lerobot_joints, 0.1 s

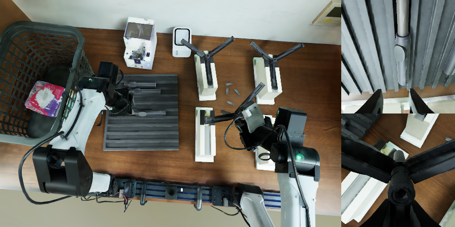R joints -5 55 58 -62 -22 -34, 239 -203 234, 51 34 -79, 59 -81 3, 19. L joints -2 92 70 -62 18 -96, 299 187 133, 8 -31 -95, 100 5 7, 24. Camera 51 20 897, 30 2 -95, 7 -100 1
{"right_j1.pos": -5.3, "right_j2.pos": 55.3, "right_j3.pos": 58.2, "right_j4.pos": -62.1, "right_j5.pos": -22.2, "right_j6.pos": -34.3, "right_grip.pos": 19, "left_j1.pos": -2.3, "left_j2.pos": 91.6, "left_j3.pos": 69.6, "left_j4.pos": -61.9, "left_j5.pos": 17.9, "left_j6.pos": -95.9, "left_grip.pos": 24}

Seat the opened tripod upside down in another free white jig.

{"right_j1.pos": -13.1, "right_j2.pos": 53.7, "right_j3.pos": 58.2, "right_j4.pos": -65.1, "right_j5.pos": -20.1, "right_j6.pos": -34.0, "right_grip.pos": 0, "left_j1.pos": -3.9, "left_j2.pos": 93.4, "left_j3.pos": 69.3, "left_j4.pos": -60.3, "left_j5.pos": 11.2, "left_j6.pos": -99.0, "left_grip.pos": 24}
